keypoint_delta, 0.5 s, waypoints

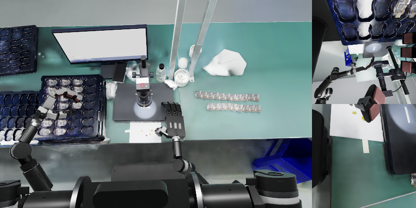R 54 1417 376, -84 27 48, 54 56 63, 117, tips -36 85 167, 68 209 226, 67 236 200, 67 255 168. L -422 1135 383, 87 -40 28, -16 -77 -61, 86, tips -26 -96 161, 0 -184 190, -5 -210 167, -5 -228 136. Camera 1466, 1 94 34, 100 -1 0

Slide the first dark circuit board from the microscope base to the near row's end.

R509504494507454505482478502t500500500i500500500m500500500 L500500500501504503500497497t501500500i500500500r500500500
